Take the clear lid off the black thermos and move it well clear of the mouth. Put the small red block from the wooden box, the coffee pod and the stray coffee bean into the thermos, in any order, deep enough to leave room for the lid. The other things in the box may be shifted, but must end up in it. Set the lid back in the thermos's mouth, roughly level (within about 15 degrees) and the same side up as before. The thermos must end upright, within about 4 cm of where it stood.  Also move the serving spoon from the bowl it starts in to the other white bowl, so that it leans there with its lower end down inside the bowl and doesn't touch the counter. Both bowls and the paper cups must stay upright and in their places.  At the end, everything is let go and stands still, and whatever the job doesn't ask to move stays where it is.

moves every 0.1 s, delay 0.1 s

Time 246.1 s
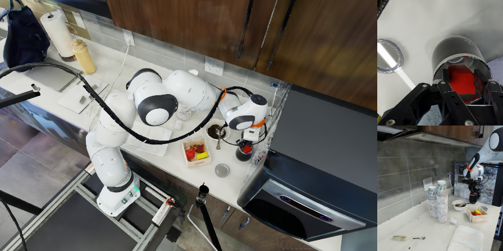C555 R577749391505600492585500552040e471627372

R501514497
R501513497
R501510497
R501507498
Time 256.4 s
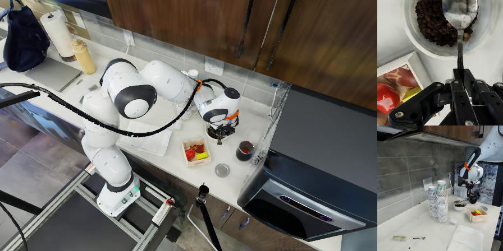C555 R544747407499600501598502482012e453616370

R449471494499486499490
R445474493499485499490
R444476494500485499490
R444478495500484498490
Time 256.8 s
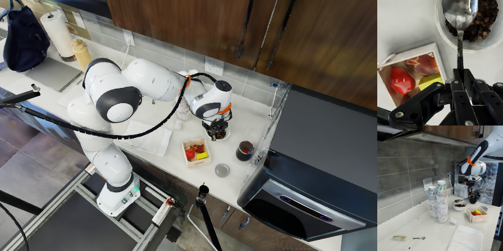C555 R533738408498600500600502496012e444610362

R444479496500484498490
R443481497500484498490
R443483498500485498490
R443485499500485498490
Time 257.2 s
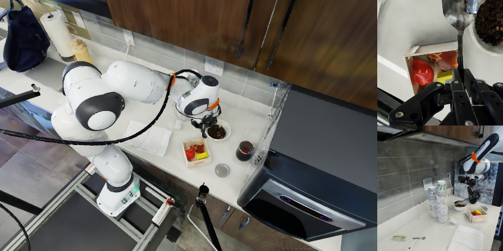C555 R517732408498600500599502513012e432607352

R443488501501484498490
R444490504501484498490
R445492505501484498490
R447494507500484498490
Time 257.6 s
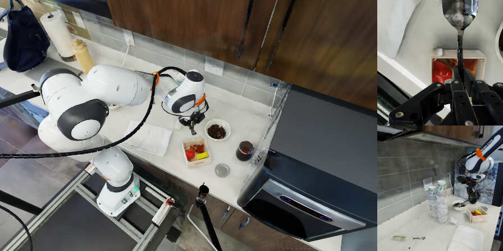C555 R502729411498600500596502528012e423606344

R448496509500485497490
R449497511500485497490
R451499513501485497490
R452500515501484498490
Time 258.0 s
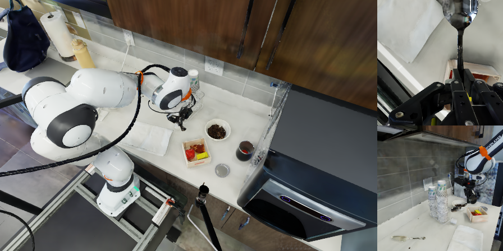C555 R489728415498600499592502540012e417607339

R453500517501485498490
R454501521501485499490
R455502524502485500490
R456503525502485500490
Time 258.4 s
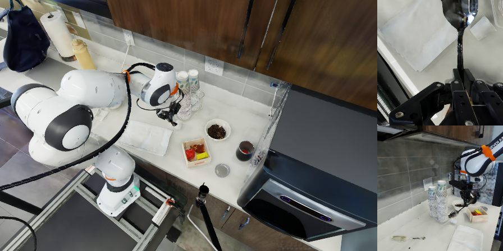C555 R475728423500600499583501556012e415607336

R458504527502485500490
R460505529501486500490
R461506531501486500490
R464507534502486499490
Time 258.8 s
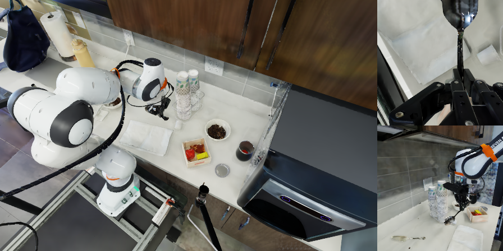C555 R464728429499600499575501566012e415607337

R466508538502485500490
R468509541502485500490
R469510543502485500490
R469510544501486500490
